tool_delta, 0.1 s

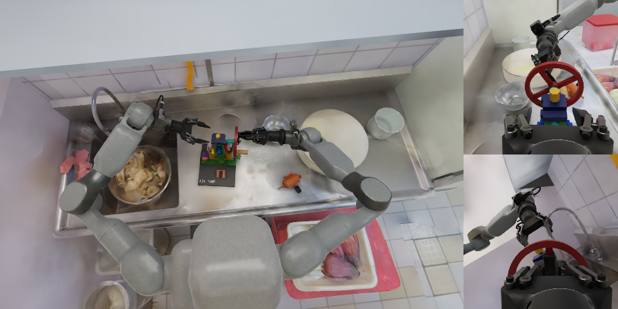R 24 963 436, -100 -2 3, 2 48 88, 19. L -117 941 430, 86 51 -2, -4 2 -100, 68. Camera 1285, -1 94 34, 100 2 0

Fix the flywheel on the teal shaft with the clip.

R496500500500500501481 L500500500500500500501
